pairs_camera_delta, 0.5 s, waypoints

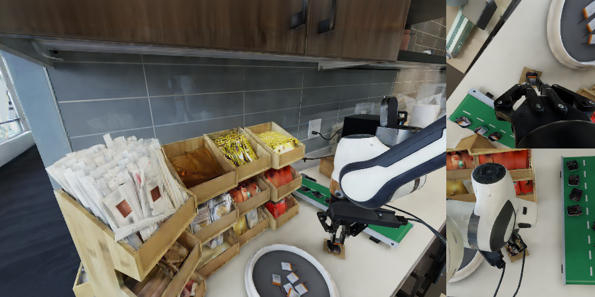R 369 293 575, 4 95 31, -96 -5 28, 21. Camera 528, -4 -95 -32

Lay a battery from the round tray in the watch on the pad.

position x=+1 y=+17 z=+9 rotation rx=+0.9 ry=+1.8 rz=+0.3 grip=-21
